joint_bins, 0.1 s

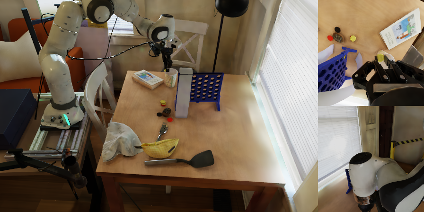R joints 28 31 4 -104 -6 134 22, 553 343 161, 1 -2 -100, -26 97 -2, 31. Camera 457 -1002 1009, 2 76 -65, 100 -4 0

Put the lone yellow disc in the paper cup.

129 133 128 134 128 126 129 35
